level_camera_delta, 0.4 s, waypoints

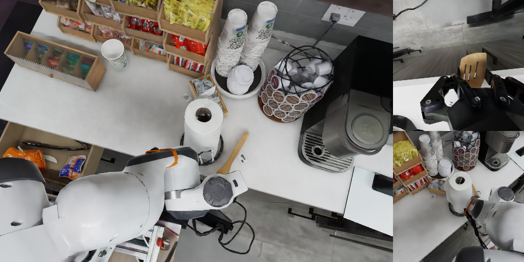R 68 942 45, 6 100 5, -91 3 41, 57. Camera 1177, 0 96 27, 100 0 0

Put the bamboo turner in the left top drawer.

R486414407451517506459
